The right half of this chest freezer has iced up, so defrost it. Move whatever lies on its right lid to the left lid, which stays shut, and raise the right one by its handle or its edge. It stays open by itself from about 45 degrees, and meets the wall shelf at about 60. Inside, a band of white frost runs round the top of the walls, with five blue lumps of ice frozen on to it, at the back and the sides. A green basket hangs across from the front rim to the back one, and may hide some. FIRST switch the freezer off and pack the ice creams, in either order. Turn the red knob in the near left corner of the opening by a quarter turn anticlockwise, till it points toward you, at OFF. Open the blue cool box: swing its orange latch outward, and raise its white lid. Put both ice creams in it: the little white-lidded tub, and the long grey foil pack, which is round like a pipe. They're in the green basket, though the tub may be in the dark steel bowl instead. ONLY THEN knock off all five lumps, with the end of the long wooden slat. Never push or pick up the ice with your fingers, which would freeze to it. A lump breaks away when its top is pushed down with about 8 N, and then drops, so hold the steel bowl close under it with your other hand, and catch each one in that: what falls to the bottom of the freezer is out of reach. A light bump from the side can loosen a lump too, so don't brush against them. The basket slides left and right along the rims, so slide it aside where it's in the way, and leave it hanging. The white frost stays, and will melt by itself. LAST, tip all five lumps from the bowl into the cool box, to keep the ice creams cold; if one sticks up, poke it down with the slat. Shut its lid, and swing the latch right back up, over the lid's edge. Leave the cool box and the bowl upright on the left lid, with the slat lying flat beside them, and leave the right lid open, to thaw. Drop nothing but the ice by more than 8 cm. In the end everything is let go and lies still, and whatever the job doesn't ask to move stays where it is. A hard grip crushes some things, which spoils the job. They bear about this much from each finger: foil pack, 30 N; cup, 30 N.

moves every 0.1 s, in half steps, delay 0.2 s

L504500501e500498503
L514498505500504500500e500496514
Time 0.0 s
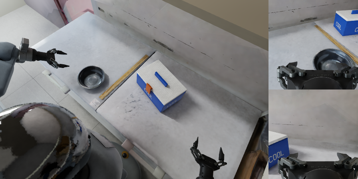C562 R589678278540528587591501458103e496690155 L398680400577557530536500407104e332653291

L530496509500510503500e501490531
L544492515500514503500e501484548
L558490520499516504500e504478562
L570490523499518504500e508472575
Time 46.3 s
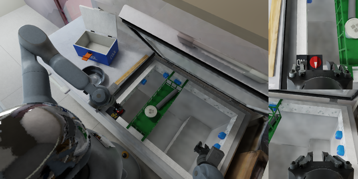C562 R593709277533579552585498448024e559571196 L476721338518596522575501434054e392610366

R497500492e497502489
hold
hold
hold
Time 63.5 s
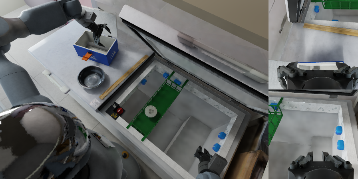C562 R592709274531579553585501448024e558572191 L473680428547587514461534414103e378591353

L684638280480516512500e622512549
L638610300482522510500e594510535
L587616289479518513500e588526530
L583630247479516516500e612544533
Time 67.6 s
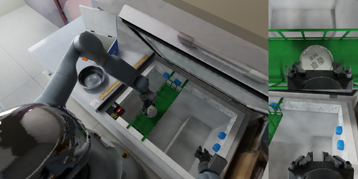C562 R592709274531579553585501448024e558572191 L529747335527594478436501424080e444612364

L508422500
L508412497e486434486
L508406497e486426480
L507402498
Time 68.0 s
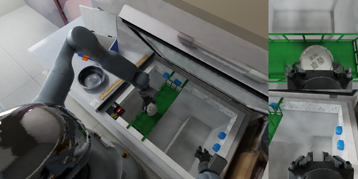C562 R592709274531579553585501448024e558572191 L529733335527594477436500423080e441603363

L504404499
L506440497
L508476497e501480490
L501496496e506492494
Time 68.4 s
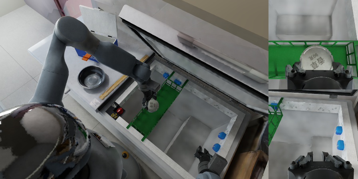C562 R592709274531579553585501448024e558572191 L530717335528594478436501423080e437593360

L504494501
L506494500
L506496500
L504496499
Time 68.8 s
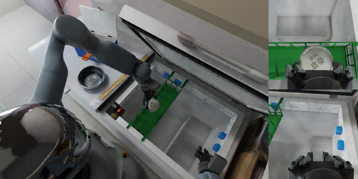C562 R592709274531579553585501448024e558572191 L530717335527594478436501424080e437591360

L503496500
L503496500
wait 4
R493504510 L480484517503506503500
R488508519 L464468535504510504500
R482510524499500501500 L456460549504510504500
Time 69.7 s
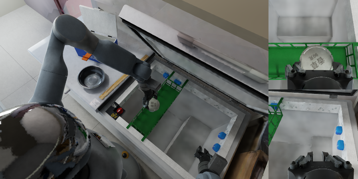C562 R592709275532579553585501448024e558572192 L529715335527594477434501425080e436590359

R486506517 L467476532503506503500
R486506517 L468476533e476470488
R486508520 L458468535e466468486
R482510524 L451460548503500503500
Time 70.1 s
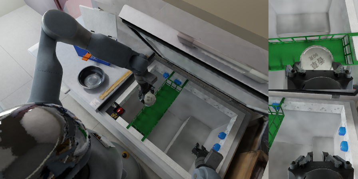C562 R590711279532579552585501447024e561574194 L522709342524594478430501428080e430584358

R486508514 L468476530
R486508514499500501500 L469476529500496500500
R485508521 L458470535497490500500
R483510526 L451462548499486499500
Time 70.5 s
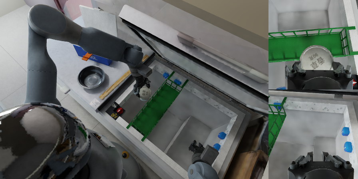C562 R588712282531579552585501447024e563576196 L515702349524595479431501428080e422579356

R488506516 L467476529500492500500
R488506516499500501500 L467476529500488500500
R486508520 L457468533499482499500
R485510524 L451462545499476496500
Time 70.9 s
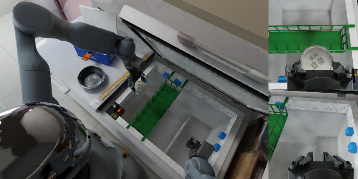C562 R585713286531580552585501447024e565578199 L508696356527594480437501423080e411578355

R492506517 L467476526499484499500
R492504517499500501500 L467476526499484499500
R490506521 L460468533499478499500
R488508527 L453462543499474499500e450480471
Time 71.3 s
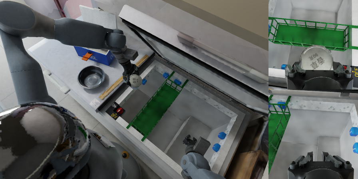C562 R582715290530581551585502447024e567579203 L501689363531593483448502415080e400576352

R493506516 L472478523499486499500e483474475
R492506517 L469478526499484499500
R490508521499502501500 L460470536497476500500
R486508526 L455462543499472499500
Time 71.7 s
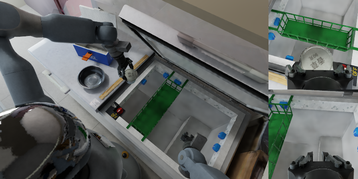C562 R580716294530581551585502447024e569581208 L494683370535593487460502408080e392573347

R488508527 L458462543499472499500e475470462
R486510529 L456462546497472500500e489460456
R486510526 L457466547500474503500
R486510526499502501500 L457466547500472503500
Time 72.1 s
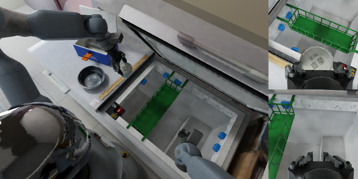C562 R577718300529581550584503447024e570582214 L486675378538592492479500402080e386570342

R485510530 L456464546497470503500e504464462
R488506527 L463468544497474503500e522456460
R488508527 L457474550500474506500
R485510530 L451478553499470504500
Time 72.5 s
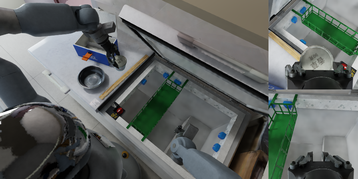C562 R573720305529582550584503446024e571584221 L478668387537593497498498400080e385564335

R486508526499502499500 L458482546500474503500e521472473
R488508524 L460490547501474501500e532468473
R486508529 L449498556501472504500
R488508527500502500500 L449502553500474503500
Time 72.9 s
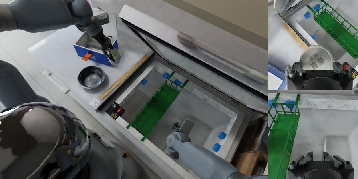C562 R570721310530582549583502445024e571586227 L471664395536593503517497401080e388560331

R486508526 L453502552501474499500e524484490
R486508526 L449506556501474499500e532480487
R486508526500502500500 L439512560503474503500
R493506519 L460510539503482503500
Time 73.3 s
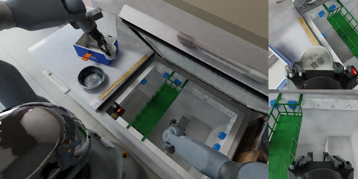C562 R567723315530582548583503444024e571588233 L461665406535593510534497406080e392557328

R493506519 L462508536503484500500e532490498
R490508521 L456508546503480500500e542488499
R486508526500502500500 L437516559503476503500
R492504517 L458510540501484501500
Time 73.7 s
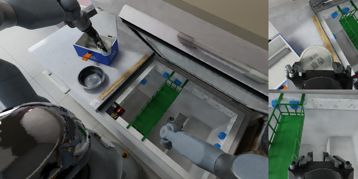C562 R565724319530582548582503443024e571590238 L453666414534593516547498412080e396556328

R492504520 L460508539501484501500e530498509
R489508523499502499500 L454508550503480500500e538498512
R486508526e503524523 L439512558503478503500
R490506519e507524507 L455510540501486501500
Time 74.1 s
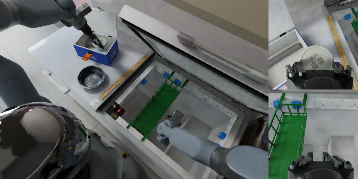C562 R563725322531583547582502442024e570592242 L445668423532592521558499418080e399556330

R492506517500504500500 L458508540503486500500
R490506521 L453508549503482500500e527510521
R486508529 L442512558501480501500e533512526
R492506520 L458508540501488504500
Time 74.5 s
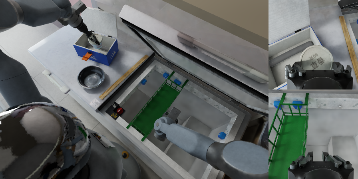C562 R561727326532583546581502441024e571596246 L437670432530592526567499426080e401558333

R490506519500502500500e506526508 L458506540501488501500
R490506521e507530510 L453508549501484501500
R488508521500504500500 L444510552501482501500e522520529
R492506520 L458506540501488501500e530516524
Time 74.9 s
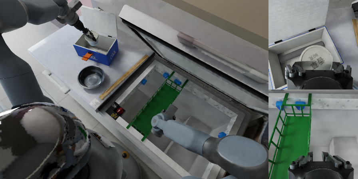C562 R558728330532583546580502440024e570599250 L429671441527592530574500433080e405560338

R490506519 L462504533499488504500
R495504514e506522506 L469504529497486506500
R493504513e507524501 L472504526499488504500
R494504509500502500500 L476504522497492503500e534514519
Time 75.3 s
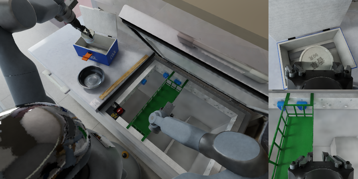C562 R557729334533582546580501439024e570602252 L422672448523592531580500440080e409564342

R497502509 L480504517497492503500e541514518
R496502510 L482502516499494504500
R497502509e506518500 L483500512499494504500
R497502506e507520498 L483500512500494503500e528512511
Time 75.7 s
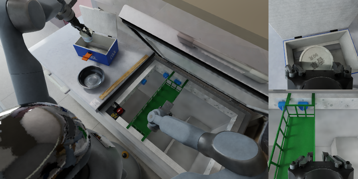C562 R556729335534582546579501439024e571605253 L419673451520593531583500444080e413567346

R499504504 L485502513499494501500e534514514
R497502506500502500500 L483504512499496504500
R499502504 L487502507
L493498504
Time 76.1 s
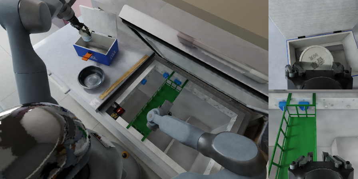C562 R555730336534582545579501438024e571606253 L417674453519593530585500447080e417568347

L493498502e516504504
L493500502e516504504
L494502500
L496502501
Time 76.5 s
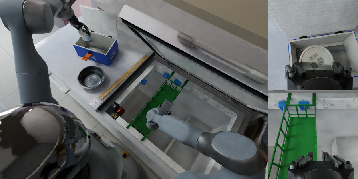C562 R555730336534582545579501438024e571607253 L417673453518593531585501448080e418569348

L497500500
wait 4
R509518511 L500530500
R517534522 L500558500
R520538522 L498580493
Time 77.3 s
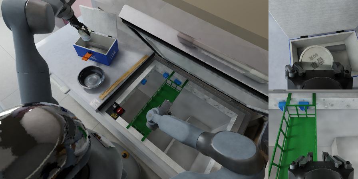C562 R555731337534582545578502438024e571608254 L416674454518593532585502448080e419570349

R519534518 L500580494
R512524511 L503560494
R512522511 L503560494
R512524514 L503566500
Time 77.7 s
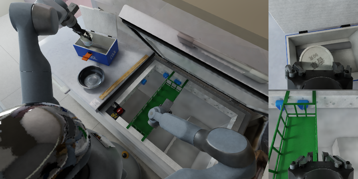C562 R558738341534582545578502438024e571612257 L416689454517594531585501448080e419575353

R510522510 L500562494
R506512503500500500494e506518497 L500556494
R501504501500500500494e506512494 L503556500e475526517
R501502499500500500487 L503554497e471524516
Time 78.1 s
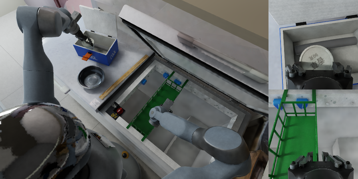C562 R560741343534582545579501438023e570615258 L416700454518593531585502448080e418580356

R503500500500500500489 L504540499
R501500499500500500491 L506518503499502499518
R501500499500500500494 L501508501499500499518
R500500500500500500495 L500498503500500500514
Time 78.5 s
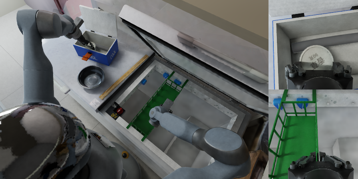C562 R560741343534582545578502438007e571616258 L416709453518594530585501447083e416583359

hold
hold
hold
R500500500500500500504
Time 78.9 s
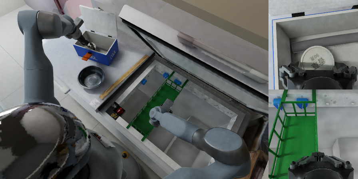C562 R560741343534582545578502438004e571616257 L416709453518594530585501448097e415584359

R513500490
R525500480
R543500464
R553500454 Le486498497
R539500465 Le484498499
R529500473 L501470501
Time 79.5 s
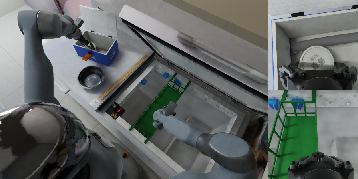C562 R568741337534582546578502438004e574615252 L416709453517594530585501447097e415583358

R531500471 L501440501
R540500464 L500424503
R526500475 L497452500
R526500475 L494454497501500501494
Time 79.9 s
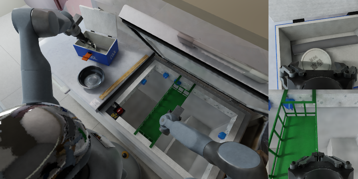C562 R575741332534582546578502438004e576613245 L417699454518594530585500447097e414579356

R535500470 L494440494501502501494
R542500465 L497430497501502501487
R536500468 L493454479500508503487
R533500471 L488474463503516506487
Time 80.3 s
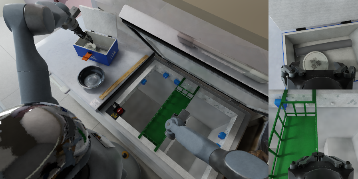C562 R581741326534582545578502438004e578612238 L417687453518593531585501447089e414573351

R521500481499500499521 L485490449503524508487e512466470
R507500493499500499521 L486498442503528508487e514468469
R500498500500500500516 L485502441506530511487
L483504439509532511487
